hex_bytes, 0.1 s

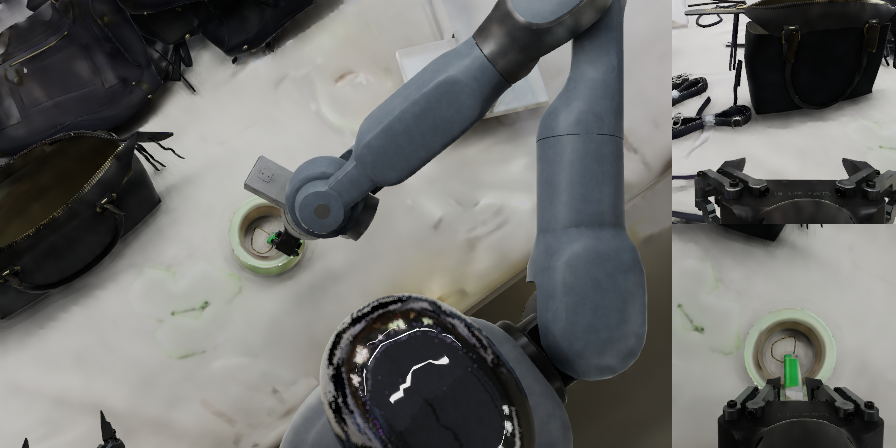R -72 1379 377, -20 97 10, 46 0 89, 27. L -366 1343 103, -28 57 77, 94 -1 35, 103. Camera 1455, 0 96 27, 100 0 0

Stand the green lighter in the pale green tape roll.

800800800800800800B27800800800800800800000
